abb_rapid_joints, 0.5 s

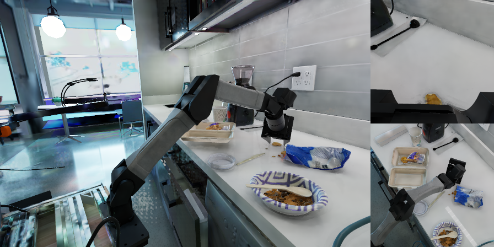R joints -13 140 123 -24 -25 -19, 621 -88 12, 77 26 -59, 31 -95 -1, 51. Camera -103 -444 283, 58 78 -23, 80 -60 -4
MoveAbsJ [-13.5,139.7,123.4,-24.0,-25.2,-19.4], vmax, fine, tool0;
g_MoveTo 51.2;

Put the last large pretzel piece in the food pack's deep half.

MoveAbsJ [-13.5,139.8,123.3,-23.7,-25.3,-19.6], vmax, fine, tool0;
g_MoveTo 33.9;
